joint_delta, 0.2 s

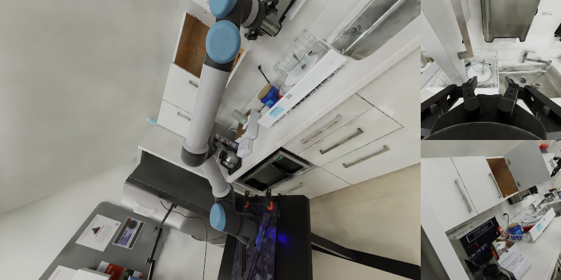R joints -243 -48 37 -100 -37 -64, 667 -574 491, 81 16 -56, 20 -98 1, 58. Camera -50 -759 571, 51 85 -16, 31 -36 -88

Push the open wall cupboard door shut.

R503481539477499505501
